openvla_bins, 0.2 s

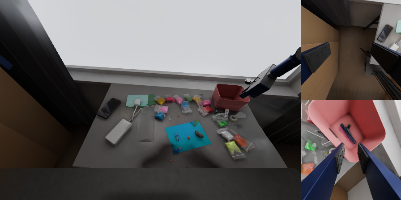R 529 -33 697, -2 43 90, 70 -64 32, 27. L -597 -134 474, -1 51 86, 100 1 0, 86. Base. Head 0 49. Camera 646, 0 -66 -75

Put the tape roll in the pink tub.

125 144 121 130 135 156 77 128 128 128 128 128 128 255 128 128 128 128 128
